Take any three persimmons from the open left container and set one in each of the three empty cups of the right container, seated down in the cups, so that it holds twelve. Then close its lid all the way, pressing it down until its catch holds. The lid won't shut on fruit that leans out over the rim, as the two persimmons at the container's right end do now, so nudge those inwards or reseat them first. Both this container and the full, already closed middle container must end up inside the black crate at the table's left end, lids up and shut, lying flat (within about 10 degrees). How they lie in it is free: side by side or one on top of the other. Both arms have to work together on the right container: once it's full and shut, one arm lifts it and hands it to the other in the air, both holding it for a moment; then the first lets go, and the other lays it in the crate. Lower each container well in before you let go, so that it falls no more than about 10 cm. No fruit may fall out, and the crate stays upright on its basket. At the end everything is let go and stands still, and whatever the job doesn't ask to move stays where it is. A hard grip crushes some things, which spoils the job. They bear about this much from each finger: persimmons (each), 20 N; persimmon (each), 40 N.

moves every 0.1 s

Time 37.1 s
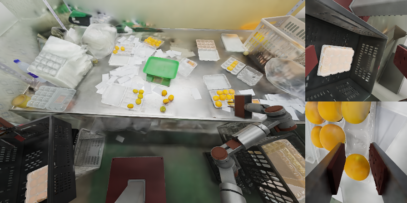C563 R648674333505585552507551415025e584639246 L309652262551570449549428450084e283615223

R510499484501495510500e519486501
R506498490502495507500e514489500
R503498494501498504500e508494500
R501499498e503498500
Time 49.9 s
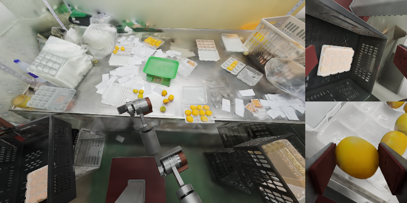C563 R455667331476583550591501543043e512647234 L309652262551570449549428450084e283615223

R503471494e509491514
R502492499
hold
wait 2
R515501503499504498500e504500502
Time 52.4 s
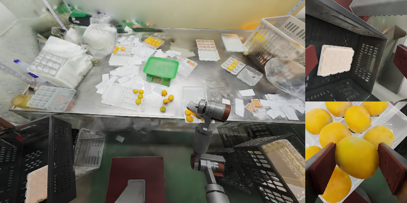C563 R581670308539590519570484430043e559657238 L309652262551570449549428450084e283615223

R498530489e499519480
R499506497
hold
hold
hold
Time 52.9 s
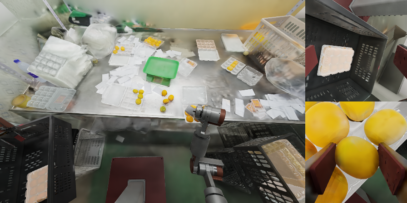C563 R581675306539590518570484430043e559662233 L309652262551570449549428450084e283615223

R500500500500499500520
R500500500500499500520
R500500500500500500508
hold
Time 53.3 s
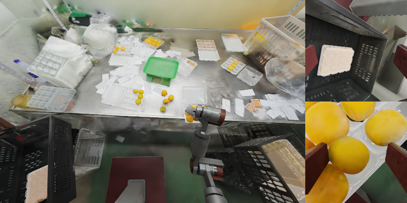C563 R581674306539590519570484430063e559661234 L309652262551570449549428450084e283615223

hold
hold
R500483504
R500466508
R501459511
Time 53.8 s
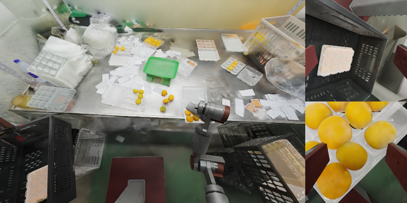C563 R580666308538590519570485431063e559657238 L309652262551570449549428450084e283615223

R501459511
R500476506
R500493502
hold
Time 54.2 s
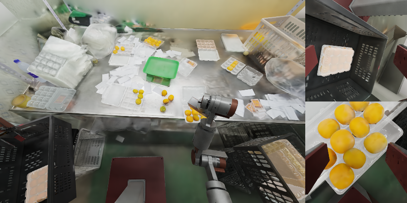C563 R580657311538590520570485431063e558650244 L309652262551570449549428450084e283615223

hold
R491501508500495499500e496499501
R466505529500483500500e486497503
R430509552501469501500e472494506
R394510564504458503500e461492506
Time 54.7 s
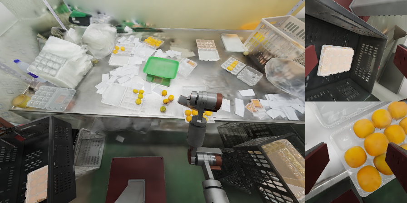C563 R560660325530590532589486457063e551649245 L309652262551570449549428450084e283615223

R365510562506453505500e455490504
R344507552507452507500e452488503
R338503534508455508500e453487501
R353499515508462508500e458488498
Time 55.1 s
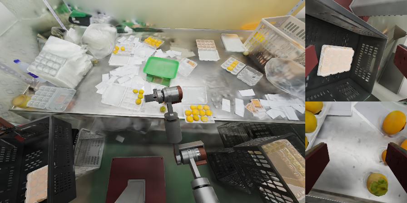C563 R496663343492586550597496522063e533644246 L309652262551570449549428450084e283615223

R384496503507472508500e467490497
R430496498504484505500e481494498
R473498498501494502500e493497500
R495499500
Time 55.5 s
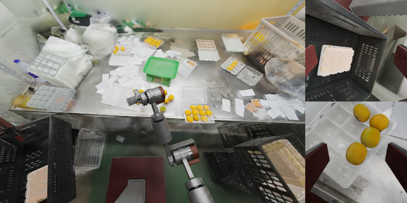C563 R470662342476583551591500542063e525642245 L309652262551570449549428450084e283615223

hold
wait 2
R499513503500503500500e498504497
R497542509500508500500e494512490
R496564510500512500500e492517484
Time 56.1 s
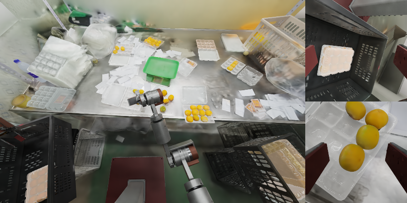C563 R471672346480582553594500534063e524644243 L309652262551570449549428450084e283615223

R495555504500509500500e493514486
R497525500500503499500e497506494
R499506499
hold
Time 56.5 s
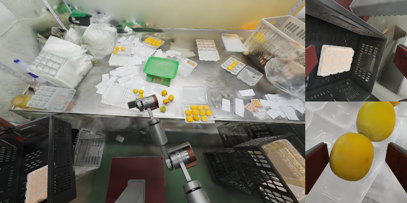C563 R470683346484583553596499530063e523647240 L309652262551570449549428450084e283615223

hold
hold
R501500500500500500495
R500500500500500500495
R500500500500500500494
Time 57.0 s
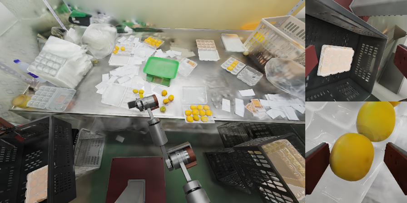C563 R470683346484583553596500529058e523647240 L309652262551570449549428450084e283615223

R500500500500500500494
R500500500500500500494
R500500500500500500494
R500500500500500500494
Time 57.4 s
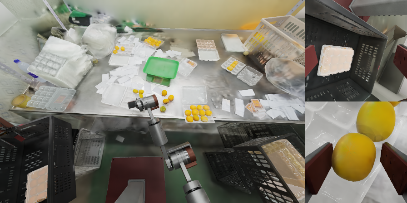C563 R470683346484583553596500529051e523647240 L309652262551570449549428450084e283615223

R500500500500500500494
R500500500500500500494
R500500500500500500494
R500500500500500500494
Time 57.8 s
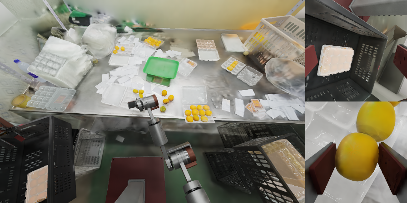C563 R470683346484583553596500529043e523647240 L309652262551570449549428450084e283615223

R500500500500500500494
R500500500500500500494
R500500500500500500495
R500500500500500500495
R502479496500500501507
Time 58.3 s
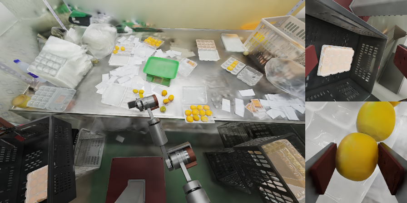C563 R470682346484583553596500529042e523647240 L309652262551570449549428450084e283615223

R504458491
R504449490
R504450489
R502471494
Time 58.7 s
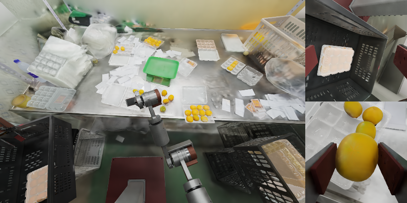C563 R472663342483583554596500529042e523643243 L309652262551570449549428450084e283615223

R500492499
hold
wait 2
R523503505498507499500e505498503
R581510513493523496500e521497510
